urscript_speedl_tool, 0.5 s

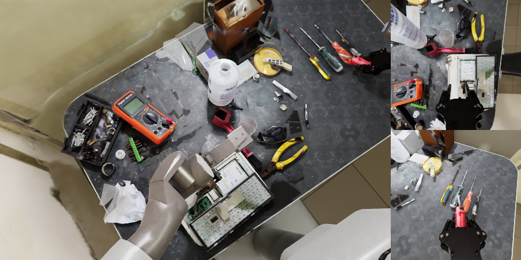R 526 916 469, -51 79 33, 55 1 83, 27. L 33 863 123, 24 95 18, 60 0 -80, 43. Camera 985, -1 97 26, 100 1 0

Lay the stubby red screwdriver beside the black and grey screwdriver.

speedl(in_tool([0.013, 0.146, 0.016, -0.34, 0.00, 0.44]), a=5) # right
rq_move(225) # right
speedl(in_tool([0.000, 0.000, 0.000, 0.00, 0.00, 0.00]), a=5) # left
rq_move(97) # left
